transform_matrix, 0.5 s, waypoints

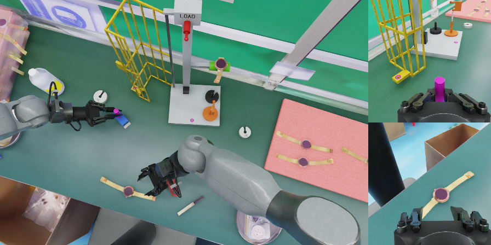R 248 2 55, -46 46 -76, 71 71 0, 55. L 480 170 62, 40 -74 -54, -88 -47 0, 17. Camera 295 -137 997, 23 7 -97, 28 -96 0
right matrix: -0.534 0.708 -0.462 0.248 0.534 0.706 0.465 0.002 0.655 0.001 -0.755 0.055; gripper: 0.055
left matrix: 0.252 -0.883 0.396 0.480 -0.483 -0.470 -0.739 0.170 0.839 -0.005 -0.545 0.062; gripper: 0.017

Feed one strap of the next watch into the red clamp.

right matrix: -0.507 0.714 -0.483 0.250 0.517 0.700 0.492 0.016 0.690 0.000 -0.724 0.055; gripper: 0.056
left matrix: 0.252 -0.883 0.396 0.480 -0.483 -0.470 -0.739 0.170 0.838 -0.005 -0.545 0.062; gripper: 0.000
